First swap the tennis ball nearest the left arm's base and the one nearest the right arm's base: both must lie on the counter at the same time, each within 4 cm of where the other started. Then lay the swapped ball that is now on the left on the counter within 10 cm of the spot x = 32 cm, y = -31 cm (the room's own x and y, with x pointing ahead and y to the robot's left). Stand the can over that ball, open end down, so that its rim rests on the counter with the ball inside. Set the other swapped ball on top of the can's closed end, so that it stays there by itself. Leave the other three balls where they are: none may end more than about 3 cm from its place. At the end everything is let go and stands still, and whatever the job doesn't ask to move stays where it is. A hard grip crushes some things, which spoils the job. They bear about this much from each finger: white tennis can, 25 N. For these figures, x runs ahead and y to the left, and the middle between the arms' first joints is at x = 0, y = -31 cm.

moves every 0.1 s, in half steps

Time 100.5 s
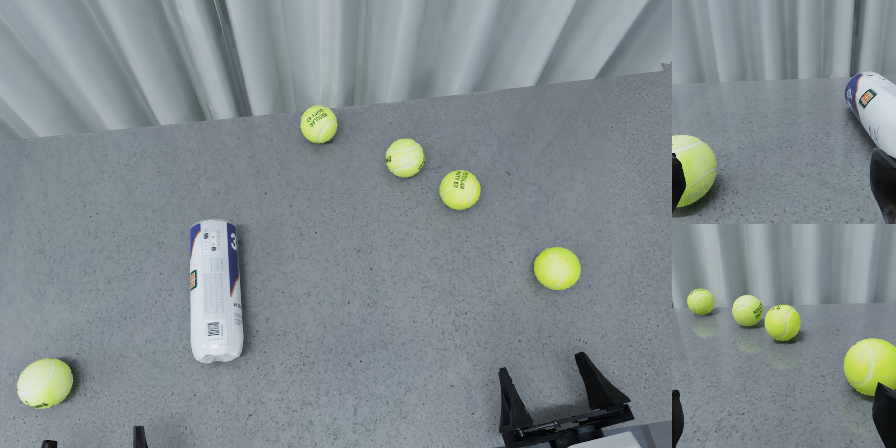C565 R566656272478504598598504522100 L424657251483503598598506517100

R508492511486506496500 L489496504486494496500
R515482521471512493500 L478490509473488494500
R526468542453518489500 L465480519455480487500
R533454560445522488500 L454466525446476484500
R541458577439524489500 L443468532441472479500
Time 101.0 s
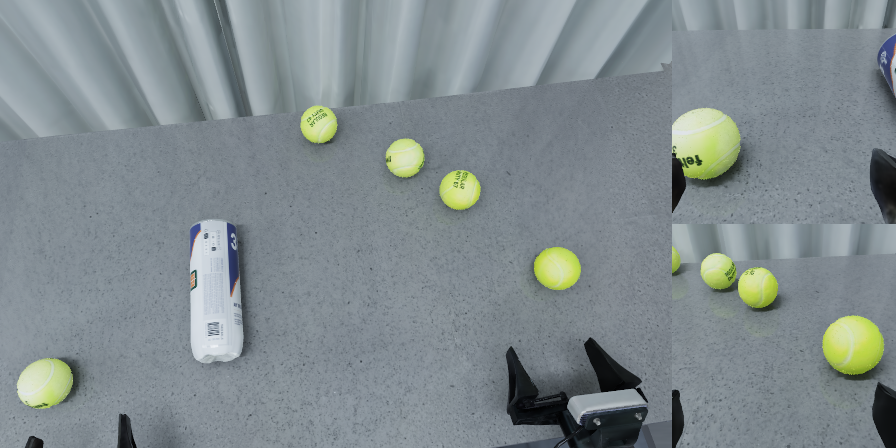C565 R570654279489533594599503511100 L417657253473532591596506527100

R545468586439524491500 L438476535439472474500
R550486595436520492500 L429486538440470470500
R551502601436520496500 L425490537442470469500
R550516593441516499500 L430498532450474470500
R550522581449514502500 L437504525458478471500
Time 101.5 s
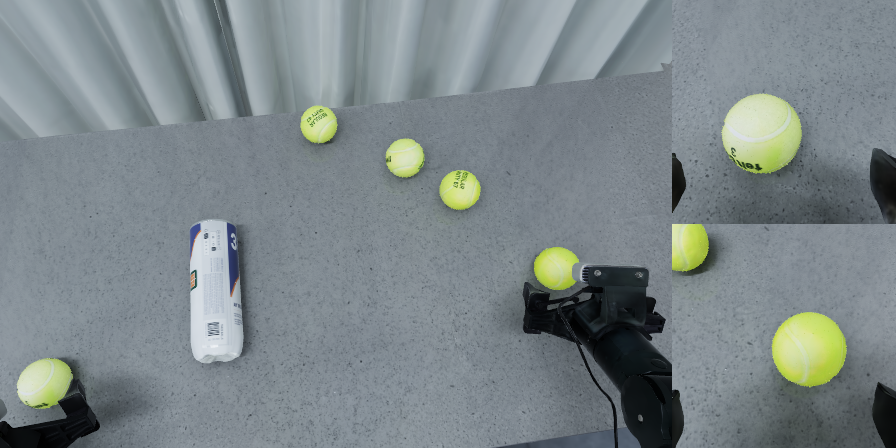C565 R579656298503573569600501495100 L402657260467571562589502545100

R544520555462512500500 L455506515469484477500
R531510537474508500500 L470502510478490483500
R518498515488504500500 L487494504487496490500
R512488504 L498490500495500495500
R507482495 L504488499
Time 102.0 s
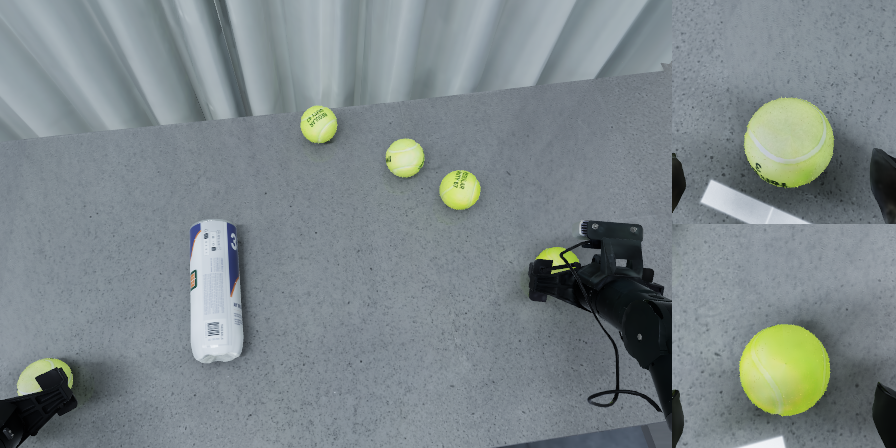C565 R584661305505583556600500491100 L396660262470582549586501551100

R505480495 L507486497
R503478494 L507486497
R503478494 L507486497
R503482494 L507488497
R503486496 L504490499
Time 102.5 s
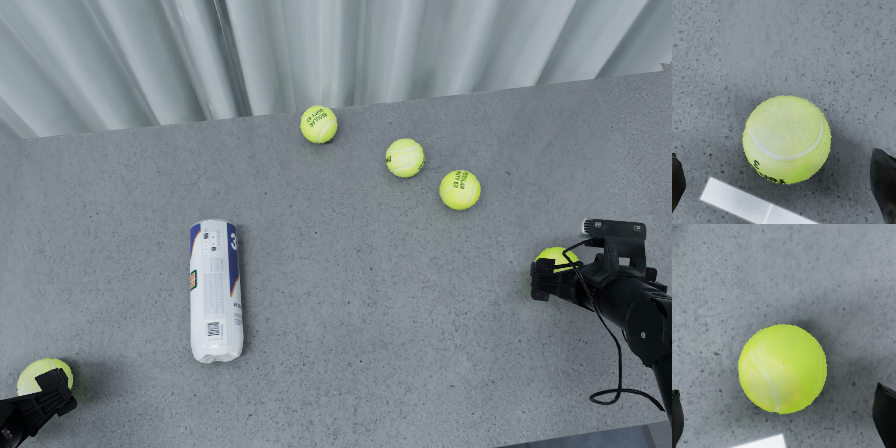C565 R584660305505583556600500491100 L397659262471583548586500550100

R501488496 L502492498
R500492498 L502494500
R500496500 L500496500
hold
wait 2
R502524512 L494522511
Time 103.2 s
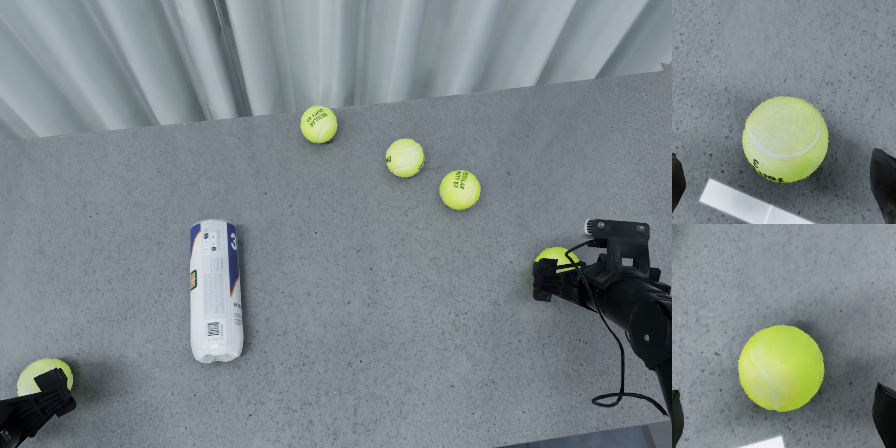C565 R584659305505582557600500491100 L397658262471582549586500550100

R505548523 L488546523
R505568531 L485568530
R505580533 L485578532
R504570529 L490570529
R502560527 L492560525
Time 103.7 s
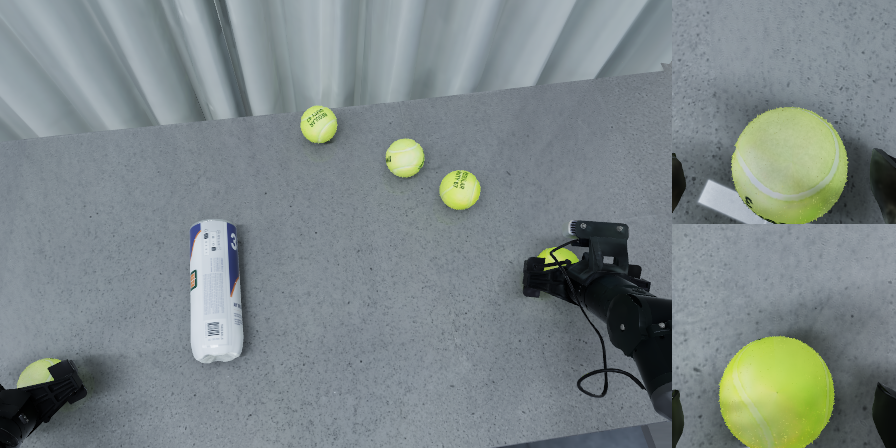C565 R586670310506582556600499491100 L394670266471583549586500551100

R499546520 L495546517
R498536514 L496536514
R497524508 L499522508
R495516503 L501514504
R496512501 L504510503
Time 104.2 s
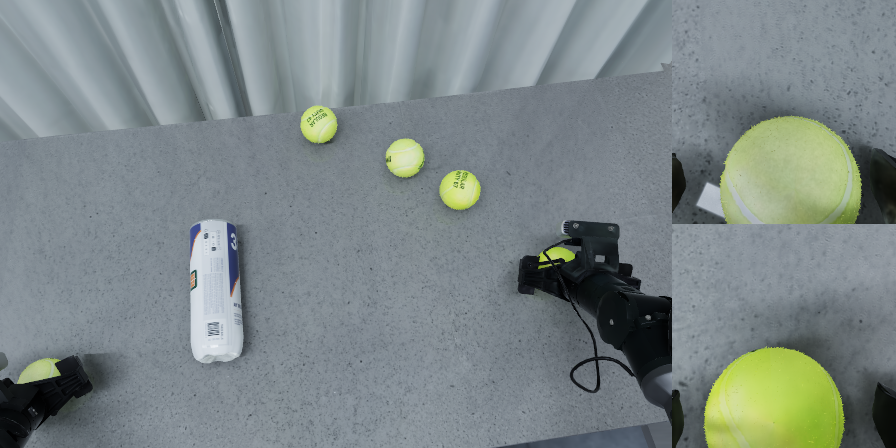C565 R586674312506582557600499491100 L393674268471582549586500551100

R496512501 L504510503
R496512499 L504510501
R496512499 L502508500
R496508499 L502504500
R496504501
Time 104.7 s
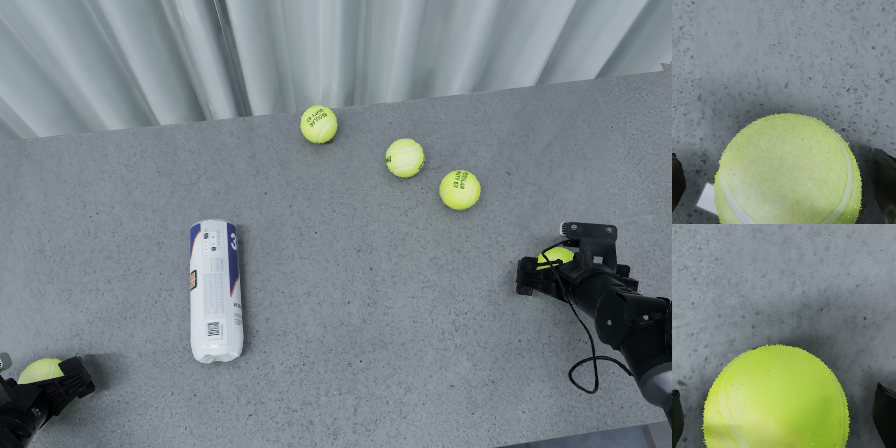C565 R586675312506582557600500491100 L393675268471582549586500550100

hold
hold
hold
hold
R500500500500500502460 L498500500500500500460
R500500500500500500460 L500500500500500500460
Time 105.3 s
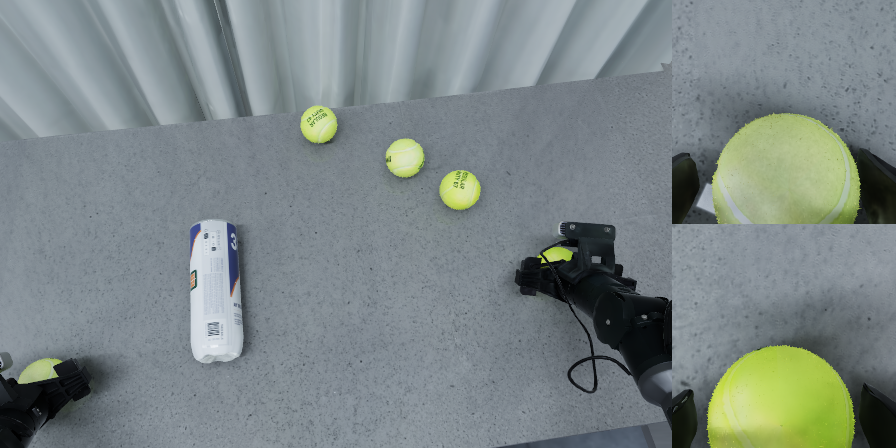C565 R585675312505582557600500491076 L394675268471582549586500550075

R502500500500500500460 L500500500500500500460
R502500498500500500460 L498500500500498500460
R502500498500500500460 L498500500500500500460
R502500498500500500460 L500500500500500500460
R502500498500500500460 L500500500500500500460
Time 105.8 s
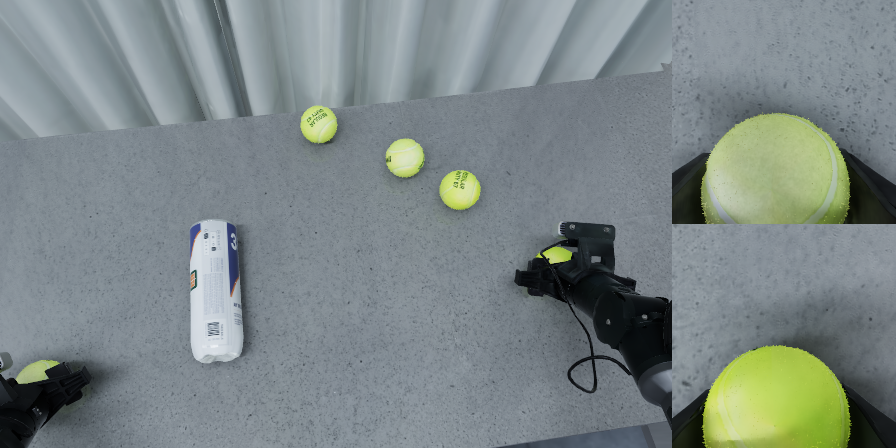C565 R585675312505582557600500491062 L394675268471582549586500550063

R496466501 L504468501
R491434503498498500490 L510434502500504502490
R449412527500484500490 L552408518502520502490
R411400549502472498490 L592396536505536505490
R375416562502462498490 L625410544509550505490
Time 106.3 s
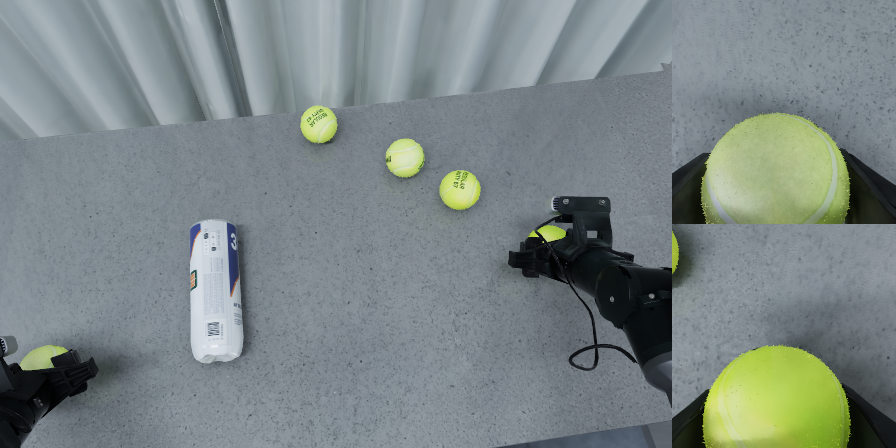C565 R576663318499582557600501501062 L403663273478581554592500538063

R361440562500460500490 L639424544512554504490
R350464554498460498490 L648438535512556504490
R345472545500460498490 L654442528514558502490
R341476534500462498490 L656446514514558500490
R340478526502464498490 L657448506514558500490
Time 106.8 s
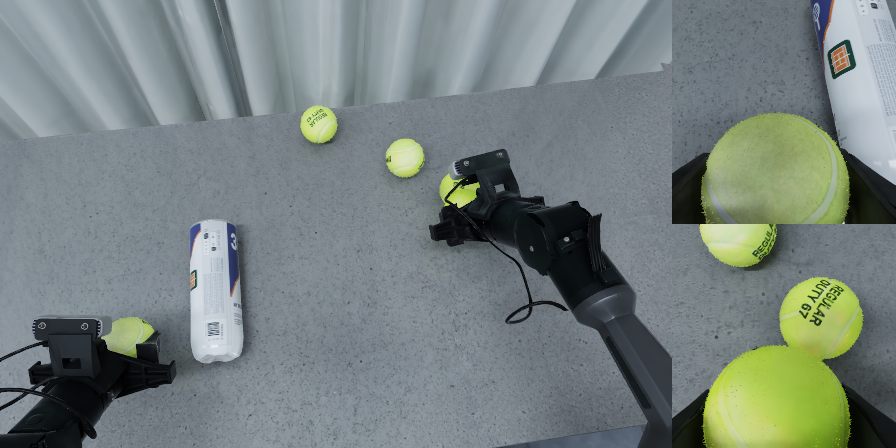C565 R544659329482583552595501531062 L435654279502577564600500497063

R338480512502464500490 L659456494510556500490
R338482501504464501490 L660462486508556499490
R338484489504466501490 L658476476504556499490
R337484481506466501490 L656490471500554500490
R342490474506468501490 L654512469493552503490
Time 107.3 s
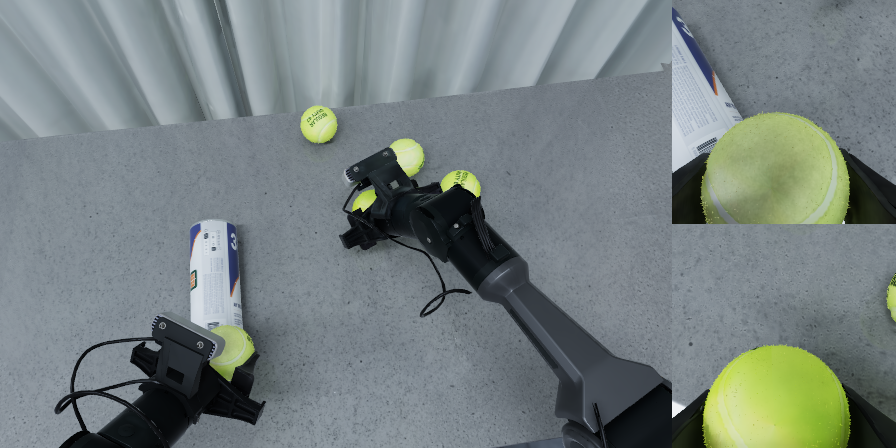C565 R509663329470584545584501554062 L469651275528576558590500456063

R347494468506470503490 L651528469489550506490
R387512483506480503490 L638546473489544508490
R425526501506488503490 L627558475491538509490
R459524516508496503490 L594562494497524504490
R476512525511500506490 L565562514502512498490
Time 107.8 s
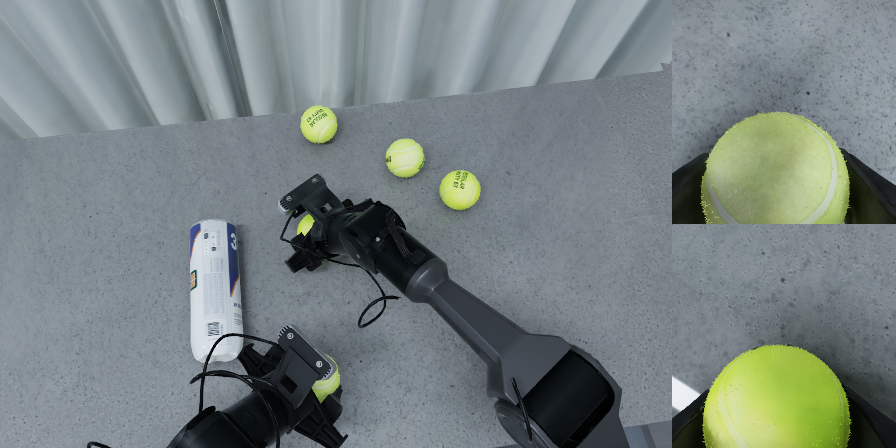C565 R490675327466585539577501564062 L494665270537584541575500434063

R483490522513500508490 L539552524507504497490
R485498516509500505490 L525546522505502497490
R491496507506500501490 L518528515505502497490
R495496503 L512514512505502495490
R498496500 L509498507505500495490
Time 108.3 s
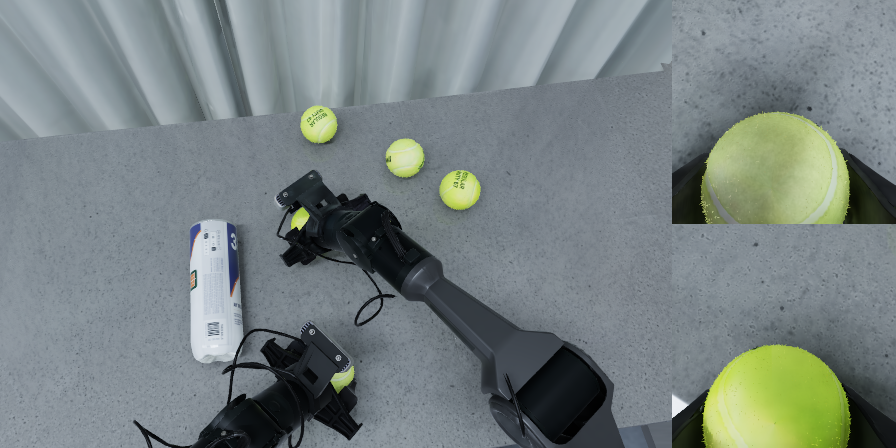C565 R487675330463583543577501564062 L499676273537583541574500433063

R498496498 L506492503
R500494498 L500492500
R500494498 L500492500
R500494498 L500492498
R500494498 L500492498
